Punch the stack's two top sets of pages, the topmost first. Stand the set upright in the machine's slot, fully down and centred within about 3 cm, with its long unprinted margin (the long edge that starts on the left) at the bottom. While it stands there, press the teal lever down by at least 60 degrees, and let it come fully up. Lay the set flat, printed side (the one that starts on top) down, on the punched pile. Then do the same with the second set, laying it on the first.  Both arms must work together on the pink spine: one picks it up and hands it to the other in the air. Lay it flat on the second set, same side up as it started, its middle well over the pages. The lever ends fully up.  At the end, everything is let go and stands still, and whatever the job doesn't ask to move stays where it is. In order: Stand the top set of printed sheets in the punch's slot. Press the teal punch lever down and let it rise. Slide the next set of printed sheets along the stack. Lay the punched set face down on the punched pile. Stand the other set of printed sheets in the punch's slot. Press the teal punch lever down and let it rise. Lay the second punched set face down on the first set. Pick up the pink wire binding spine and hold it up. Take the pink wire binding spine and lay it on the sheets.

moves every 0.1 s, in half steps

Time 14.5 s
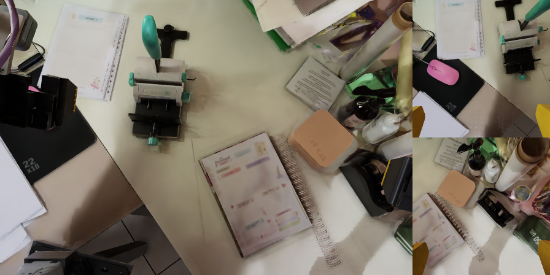C577 R576616263511589544597500476093 L439618298508590544598501480093

R477520497493508504488 L503506493507508496483
R454538494487516507488 L507512488513514493483
R436552490481522508493 L512512483520522489491
R437552486481530508486 L517498484530526487484
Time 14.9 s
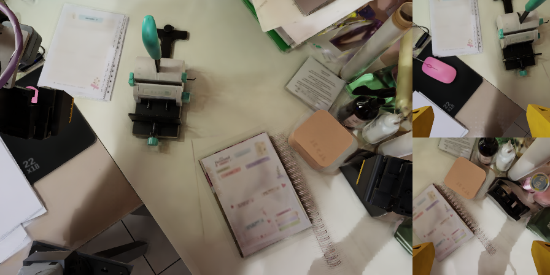C577 R568624264507593536596503474078 L438623295512589544597499477073

R445546482485536506486 L522492489534530486484
R446548480485538506493 L525494492535532484491
R467530483490532502500 L523490501528526487500
R468532487490532502485 L523490501528526487483
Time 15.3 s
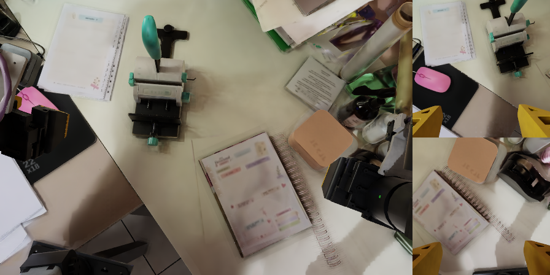C577 R558632262506597525592504462065 L440625293521583551594497467058

R464538488490532502485 L524490498530528487483
R450554487484530504492 L522498491532530486491
R465540492490526502500 L521490493528526487500
R469544497490526502484 L525486494530528487484
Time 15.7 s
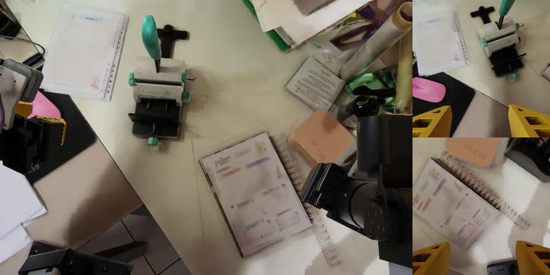C577 R550639260505598517588503452050 L441627291529577556591495459042

R467554499490528500484 L526488496530530487484
R454568496484526504491 L526496490532532486491
R467552499488522501500 L525490492528528489500
R469552501492522502482 L527488492530528489483
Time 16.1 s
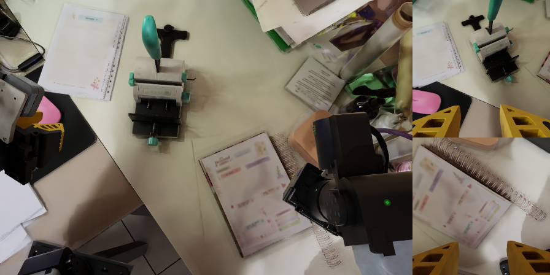C577 R543648259505600509583501444034 L442629289538571559587495450026

R465558500492522502482 L526488490532530486483
R458572495488522503490 L525494484532532486491
R467556498490518502500 L524490488528528487500
R469556501493516504495 L525482494522522491500
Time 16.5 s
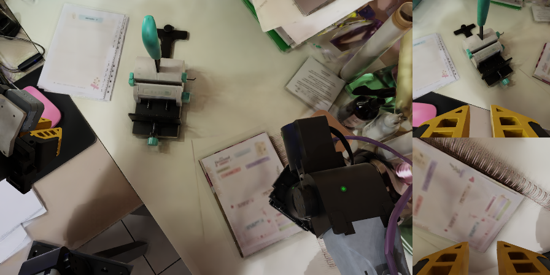C577 R538657258505600503579498438019 L444630287547564561582495443014

R469556501495516505495 L522478497519518494500
R467564498493514506500 L518480498515512494500
R472550496493510506500 L516484498513510495500
R477538499497508505500 L514484497511508495500
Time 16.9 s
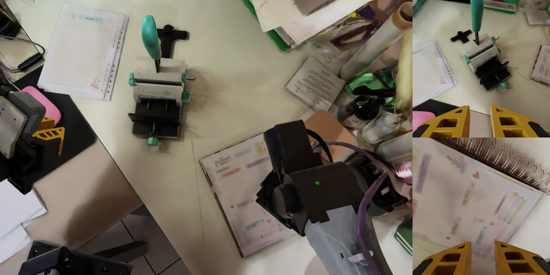C577 R534666258504600501575498434016 L445629287550561562579497439014

R482532500499508504500 L510488498509506496500
R483534496497506503500 L506492499505504497500
R486534493495504503500
R486528495495504503500
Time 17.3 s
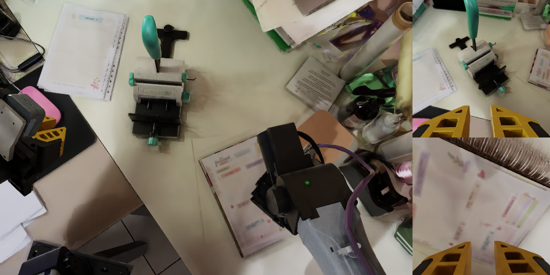C577 R532670259503600501574499432016 L446627287552558563578498437014

R488524494495504503500
R488524493494502501500
R488524491494502501500
R489524488494502501500
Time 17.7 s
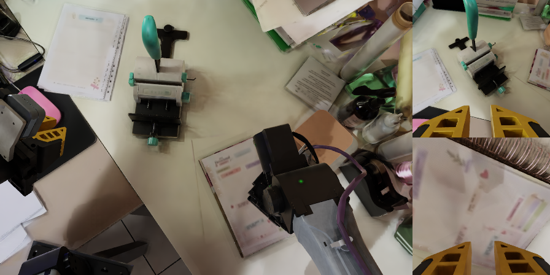C577 R531673259502600501573499432016 L446627287553558562577498437014

R491516490494502501500
R494510491
R496508491
R496506491
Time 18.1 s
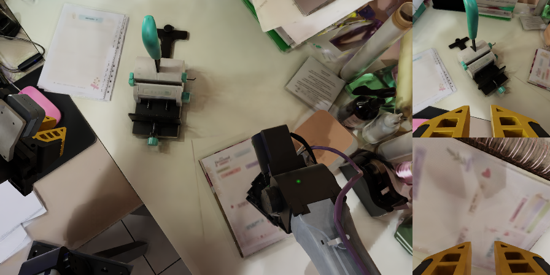C577 R531674259502600501572499431016 L446627287553558563578498437014

R495506489
R497506488494500499500
R497504488
R500504490
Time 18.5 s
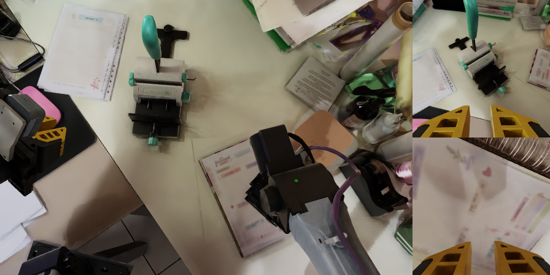C577 R531675259502600500572499431016 L446627287553558563578498437014

R500502492
R502502491
R502502491
R503500493
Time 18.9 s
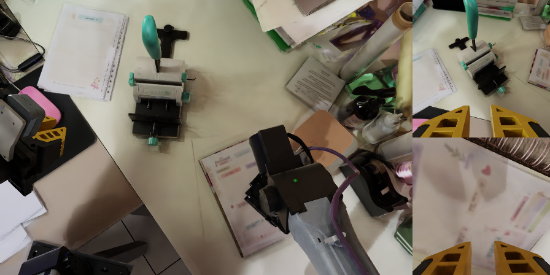C577 R530675259502600500572498431016 L446627287553558563578498437014

R503500493
R501498496
R501498496
R501498496
hold
